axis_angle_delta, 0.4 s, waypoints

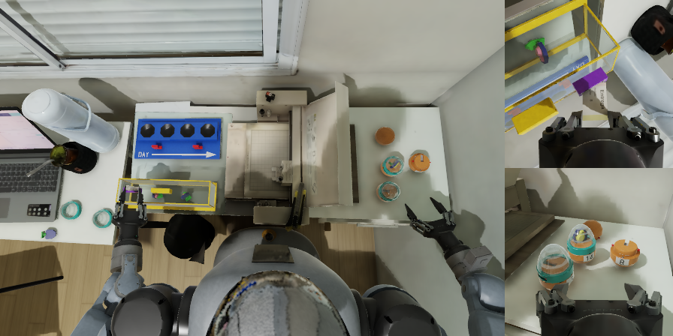R 249 -479 56, 83 23 -51, 26 -96 0, 82. L 270 413 159, 91 20 -36, 2 85 53, 37. Camera 145 9 1002, 22 5 -97, 1 -100 -5

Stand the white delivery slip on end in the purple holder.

right position: 0.0 0.0 0.0; gripper: 8.1
left rotation: 0.51 -0.40 0.76 0.1; gripper: 3.5
